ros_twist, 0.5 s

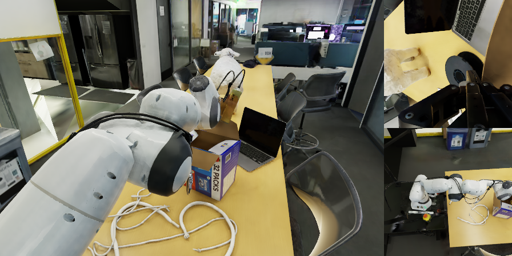R 953 -95 292, 76 -8 -64, -62 23 -76, 0. Camera -7 -272 706, 85 27 -44, 30 -95 -1

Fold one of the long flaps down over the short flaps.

twist: {linear: {x: -0.085, y: 0.022, z: -0.020}, angular: {x: -0.04, y: 0.44, z: -0.04}}
gripper: {position: 0.000}
